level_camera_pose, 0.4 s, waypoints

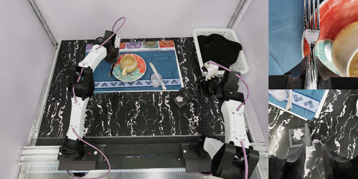R 302 809 476, -36 59 73, 90 1 44, 26. L -149 924 730, 14 88 46, 97 -2 -26, 9. Camera 982, -2 87 50, 100 3 0
R576702369464559573590501544026 L463731433514588546597498474009

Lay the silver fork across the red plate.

L465732435512586549597500476000
